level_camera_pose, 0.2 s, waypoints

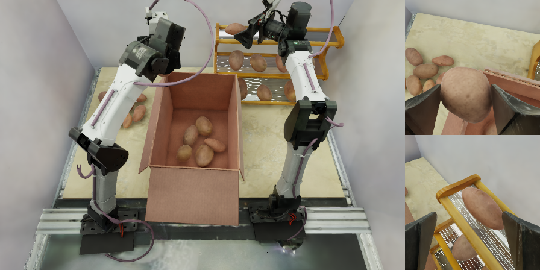R 157 506 722, -78 6 62, 62 -8 78, 88. L -139 516 565, -26 48 84, 96 8 25, 64. Camera 859, 1 88 48, 100 -1 0
R539627431422506562562492578088 L465629391474548584596508525064

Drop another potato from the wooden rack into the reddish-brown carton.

R541628433420503560559494580088 L475625386482543588598500519023
